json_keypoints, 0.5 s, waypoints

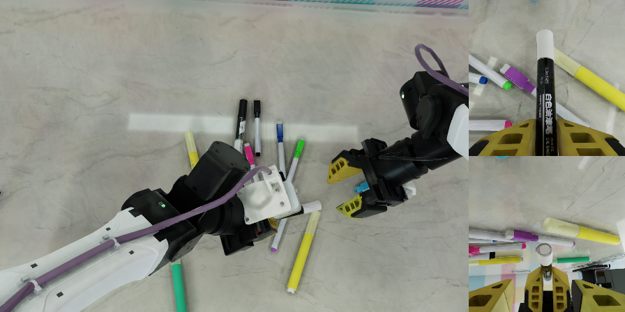R 348 -155 73, -24 65 -72, -96 -28 6, 41. L 311 -46 51, 16 -65 -74, -95 -31 7, 14. Camera 149 3 755, 35 1 -94, 4 -100 0
{"right": {"points": [377.0, -233.0, 158.9, 377.4, -146.1, 70.8, 319.2, -163.2, 74.6]}, "left": {"points": [291.6, 32.6, 140.4, 295.1, -50.9, 52.6, 327.3, -40.2, 50.4]}}

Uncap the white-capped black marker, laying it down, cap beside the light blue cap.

{"right": {"points": [371.0, -216.0, 177.4, 377.6, -125.0, 93.7, 318.5, -141.1, 93.9]}, "left": {"points": [298.6, 35.6, 167.1, 311.6, -52.1, 85.7, 330.8, -46.6, 85.2]}}
